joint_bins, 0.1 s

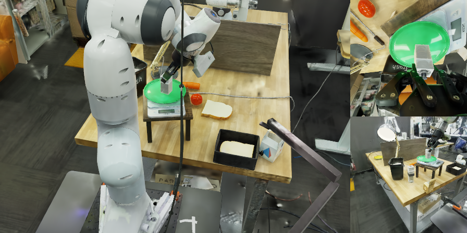R joints -70 1 57 -133 38 127 -114, 515 -17 256, 13 48 -87, -96 26 1, 38. Camera -565 -254 1017, 74 14 -66, 19 -98 0

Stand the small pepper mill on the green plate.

128 129 128 128 128 129 128 54
